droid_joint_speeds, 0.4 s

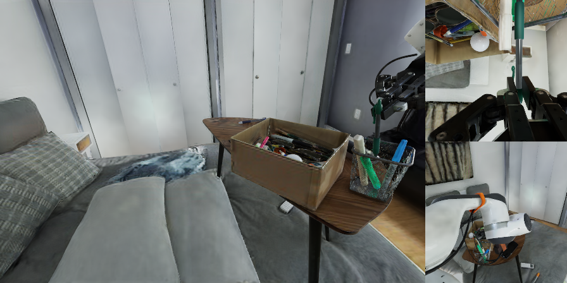R joints 12 -44 -39 -153 30 100 -114, 303 39 196, 0 85 -52, -100 0 0, 13. Camera 43 467 332, 86 -27 -43, -32 -95 -6

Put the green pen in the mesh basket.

[0.03, 0.15, -0.13, -0.05, -0.02, 0.09, -0.19, 1.00]
